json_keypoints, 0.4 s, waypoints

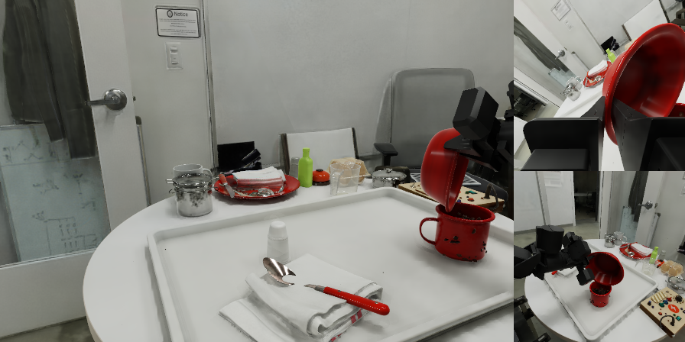R 373 -56 210, 97 0 -24, -15 -79 -59, 3. Camera 47 473 321, 85 -45 -26, -47 -88 -3
{"arm": {"points": [256.0, -55.9, 238.5, 374.2, -47.3, 216.7, 370.8, -65.5, 203.0]}}

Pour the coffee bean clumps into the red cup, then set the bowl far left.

{"arm": {"points": [252.5, -58.2, 236.8, 370.9, -50.0, 216.7, 368.3, -65.8, 204.6]}}
